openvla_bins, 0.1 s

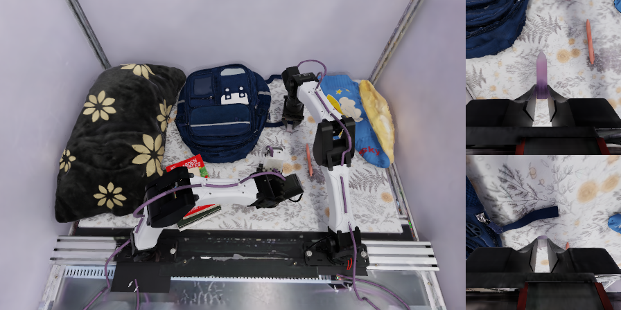R 227 -121 1107, 10 29 95, 98 15 -15, 22. L 123 89 962, 12 -35 93, 99 7 -10, 23. Camera 946, -2 -51 -86

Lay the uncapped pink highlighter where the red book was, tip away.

128 131 131 127 128 128 0 128 132 135 128 128 128 0
